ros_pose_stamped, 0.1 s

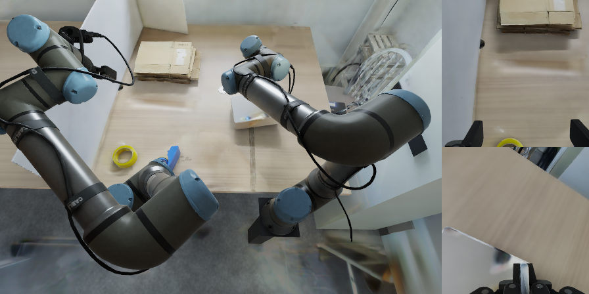R 495 -300 208, 3 -52 -85, -84 -47 26, 7. L 368 367 415, 46 1 -89, 0 -100 -1, 87. Camera -200 -49 1006, 47 0 -88, 2 -100 1
right_pose: {position: {x: 0.4954, y: -0.3001, z: 0.2079}, orientation: {x: 0.847, y: -0.457, z: 0.144, w: 0.231}}
right_gripper: {position: 0.0068}
left_pose: {position: {x: 0.3678, y: 0.3673, z: 0.4149}, orientation: {x: -0.971, y: 0.002, z: -0.239, w: 0.005}}
left_gripper: {position: 0.0871}

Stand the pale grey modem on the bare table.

right_pose: {position: {x: 0.4968, y: -0.3056, z: 0.2012}, orientation: {x: 0.846, y: -0.457, z: 0.144, w: 0.233}}
right_gripper: {position: 0.0002}
